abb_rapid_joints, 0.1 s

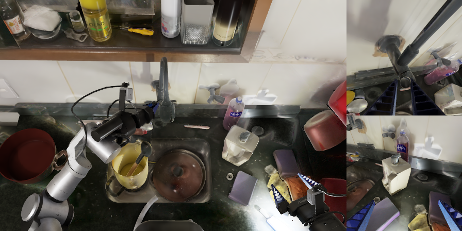R joints 66 -69 -47 -120 7 -27 -7, 338 -420 191, 89 36 -28, 38 -93 0, 103. L joints -59 39 -23 -95 49 54 47, 607 28 234, 75 -54 -38, -34 -81 49, 23. Camera 36 -18 1160, 49 -2 -87, 0 -100 2
T_ROB_R: MoveAbsJ [65.5,-68.9,-47.1,-120.2,7.3,-27.5,-7.3], vmax, fine, tool0;
T_ROB_R: g_MoveTo 103.4;
T_ROB_L: MoveAbsJ [-59.0,39.4,-22.8,-94.8,48.6,54.4,47.2], vmax, fine, tool0;
T_ROB_L: g_MoveTo 23.2;

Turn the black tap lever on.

T_ROB_L: MoveAbsJ [-57.5,38.5,-21.2,-95.0,48.2,54.7,45.4], vmax, fine, tool0;
T_ROB_L: g_MoveTo 22.1;
